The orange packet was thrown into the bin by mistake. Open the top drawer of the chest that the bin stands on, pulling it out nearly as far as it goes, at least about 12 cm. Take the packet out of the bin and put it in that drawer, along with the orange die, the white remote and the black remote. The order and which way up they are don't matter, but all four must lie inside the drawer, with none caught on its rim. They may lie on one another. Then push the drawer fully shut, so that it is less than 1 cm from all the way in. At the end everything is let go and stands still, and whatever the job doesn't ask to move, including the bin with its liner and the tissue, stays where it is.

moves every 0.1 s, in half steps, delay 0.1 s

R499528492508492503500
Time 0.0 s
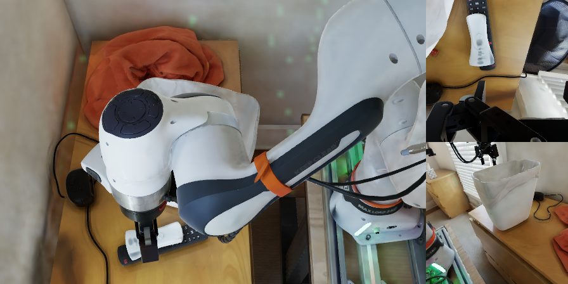C559 R471689316492600495519496402089e587589349

R500558485518486508500
R498578479523480510500
R508594477525478514500
R515598479525474514500
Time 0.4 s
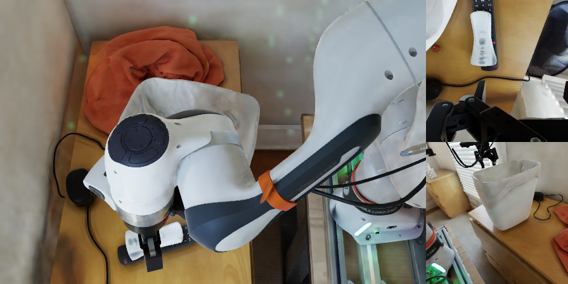C559 R471696314490599502526504404089e585589348

R518590486521476515500
R530586490519474516500
R538584493520472518500
R542574496517472517500
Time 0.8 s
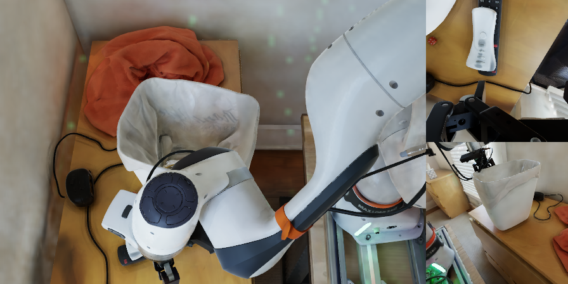C559 R474710311483598511538517409089e581590346

R552570495517470517500
R561566495516470519500
R557556497516474518500
R564554494517472517500
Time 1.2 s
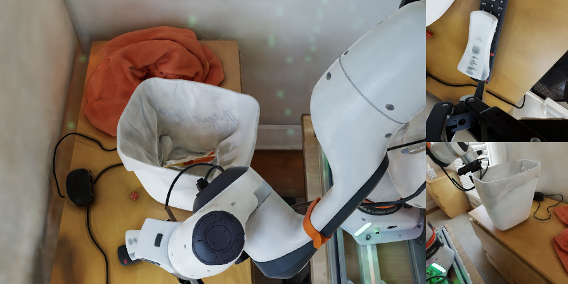C559 R481721310473595517550529419089e581590345

R567550491520472518500
R558538490517476517500
R564536483522476517500
R567536478526476518500
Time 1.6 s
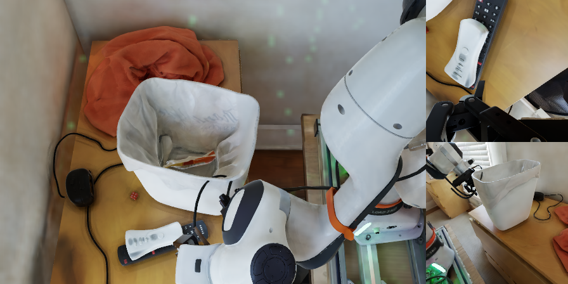C559 R492730307462589523559543432089e581590343

R554528483523482515500
R557526482527482515500
R560524478534480517500
R547518482527484515500
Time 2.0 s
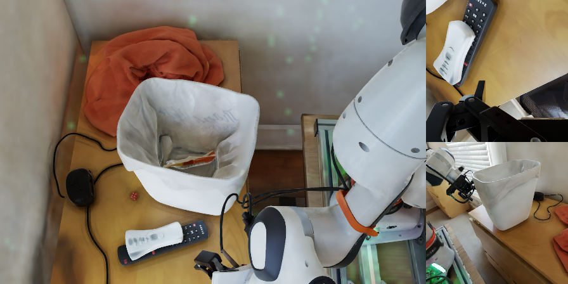C559 R500734305454584529563554444089e581591341

R554520479531482514500
R558522484534480517500
R565530496542476518500
R571536500542472518500
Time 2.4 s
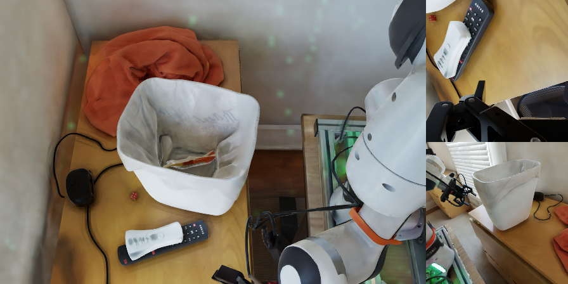C559 R509737302445574538563567461089e578592337

R565542524539472517500
R556546543532472515500
R541542550527476513500
R527536552519480510500
